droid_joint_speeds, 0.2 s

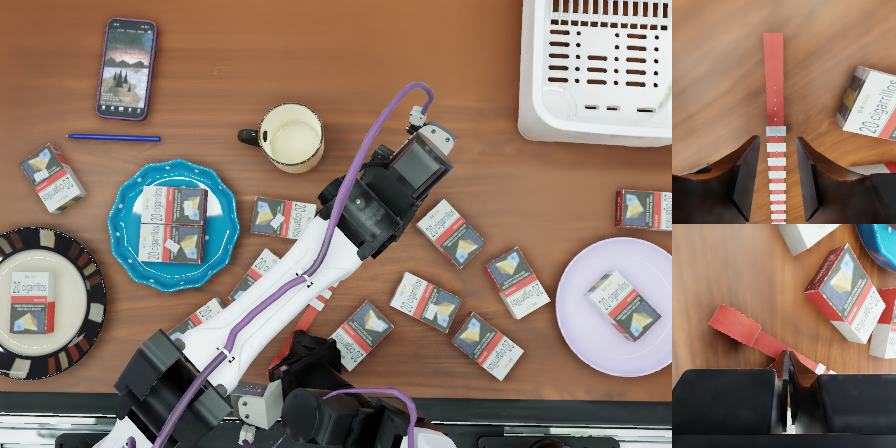R joints 72 101 39 20 9 -35, 171 55 18, 38 64 -67, 86 1 50, 0. L joints -46 138 118 -49 -5 -13, 366 -70 36, 30 -20 -93, -54 -84 1, 35. Camera 278 -22 844, 8 2 -100, 0 -100 -2

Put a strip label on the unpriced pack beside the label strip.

[0.00, 0.00, 0.00, 0.00, 0.00, 0.00, 0.99, -0.01, 0.00, -0.04, 0.04, -0.01, 0.02, 0.60]
